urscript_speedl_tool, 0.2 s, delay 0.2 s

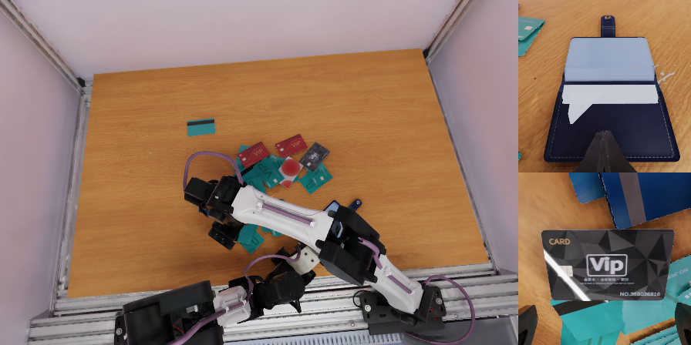R -71 829 162, 1 100 -1, 55 0 84, 92. L 116 835 94, 63 48 61, 69 2 -72, 0. Camera 864, -2 94 34, 100 2 0

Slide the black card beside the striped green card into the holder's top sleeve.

speedl(in_tool([-0.001, 0.001, -0.002, 0.00, 0.00, 0.00]), a=5) # right
rq_move(0) # right
speedl(in_tool([-0.019, 0.001, 0.008, 0.00, 0.00, 0.00]), a=5) # left
rq_move(255) # left
